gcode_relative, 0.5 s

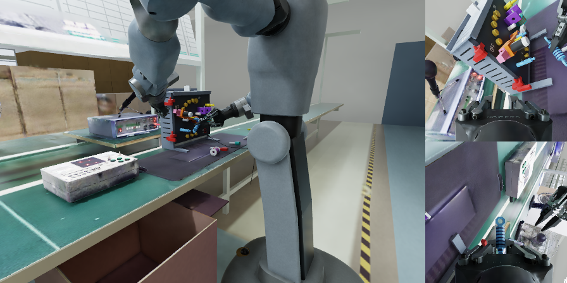R 363 39 138, 67 64 -37, 6 45 89, 16. L 445 176 198, 62 -63 -47, -71 -19 -67, 29. Camera -273 801 309, 57 -79 -24, -81 -59 0

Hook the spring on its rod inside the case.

T1 G91 G1 X26.2 Y-46.8 Z-2.0 A-4.0 B-6.1 C-5.1 S0.0
T2 G91 G1 X44.2 Y-5.8 Z17.1 A3.8 B2.8 C-9.8 S29.7
